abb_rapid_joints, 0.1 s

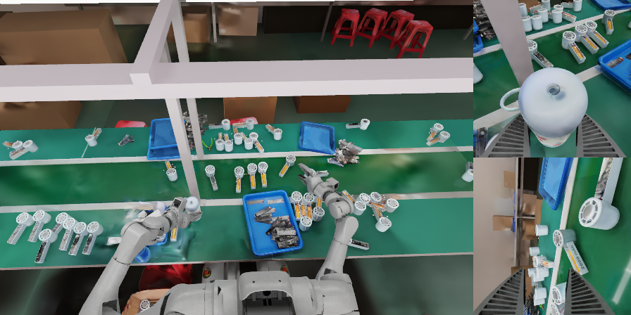R joints -65 -8 28 -106 117 -40 -54, 663 -301 153, 88 29 -38, -36 -12 -93, 64. L joints 100 62 -43 -140 -88 72 9, 439 271 145, 59 -30 -74, -46 -89 0, 76. Camera -121 78 1242, 63 -2 -78, -2 -100 1
T_ROB_R: MoveAbsJ [-65.2,-8.0,28.0,-106.4,116.9,-39.7,-54.1], vmax, fine, tool0;
T_ROB_R: g_MoveTo 64.2;
T_ROB_L: MoveAbsJ [99.6,62.3,-42.9,-139.5,-87.8,72.2,8.7], vmax, fine, tool0;
T_ROB_L: g_MoveTo 76.2;

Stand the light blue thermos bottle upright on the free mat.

T_ROB_R: g_MoveTo 65.4;
T_ROB_L: MoveAbsJ [105.5,63.9,-41.9,-143.2,-92.4,65.8,16.6], vmax, fine, tool0;
T_ROB_L: g_MoveTo 68.7;
